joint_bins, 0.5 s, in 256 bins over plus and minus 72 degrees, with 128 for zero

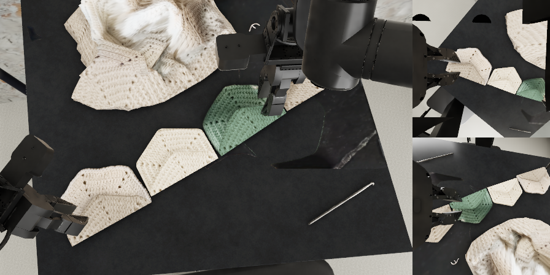R joints -82 -41 97 -99 -30 54 58, 450 -131 40, -13 16 -98, 99 1 -13, 31. L joints -131 75 -150 -127 92 56 -1, 280 263 44, -2 -23 -97, -72 -68 17, 31. Camera 155 -24 859, 28 3 -96, -14 -99 -7

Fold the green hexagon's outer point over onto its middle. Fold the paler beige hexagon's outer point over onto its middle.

111 112 126 103 123 140 139 244 105 131 138 131 131 154 109 242
